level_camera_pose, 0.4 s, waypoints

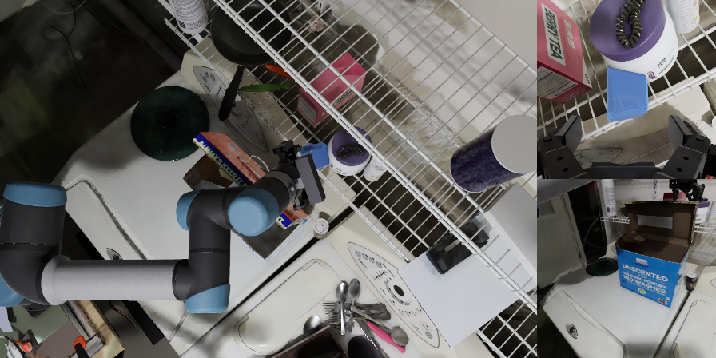R 77 1037 268, 37 79 49, 34 38 -86, 75. Camera 1448, 0 97 23, 100 0 0
R519759317537579549534538414075

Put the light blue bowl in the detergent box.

R521772323538578549533538414074
